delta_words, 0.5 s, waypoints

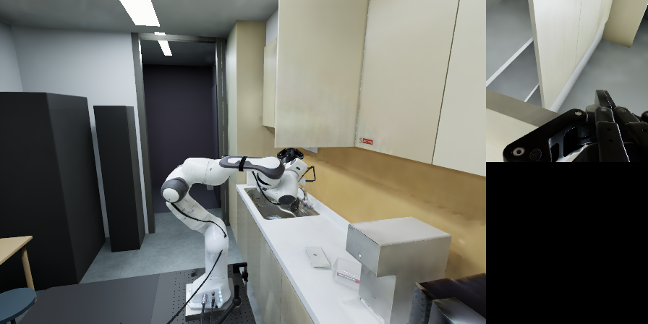R 243 186 1226, 20 -51 84, -97 2 24, 0. Camera 863, 0 21 98, 100 0 0

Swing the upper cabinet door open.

R left 3 up 1 near 31 ccw 1 tipleft 1
